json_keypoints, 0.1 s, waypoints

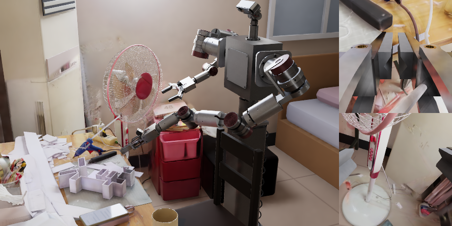R 248 -475 98, 92 -1 -39, 11 -95 29, 82. L 629 14 15, 77 -30 -57, -36 -93 1, 6. Camera 1026 1739 847, -32 -88 -34, -94 34 0
{"right": {"points": [137.6, -473.2, 144.4, 242.6, -426.2, 82.9, 253.6, -523.7, 112.6]}, "left": {"points": [536.8, 50.0, 83.3, 624.2, 2.3, 15.1, 633.3, 26.1, 14.9]}}

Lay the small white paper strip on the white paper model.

{"right": {"points": [137.4, -473.6, 144.1, 242.3, -426.7, 82.5, 253.4, -524.1, 112.2]}, "left": {"points": [536.3, 66.9, 81.7, 624.0, 20.1, 13.2, 633.1, 43.6, 13.5]}}
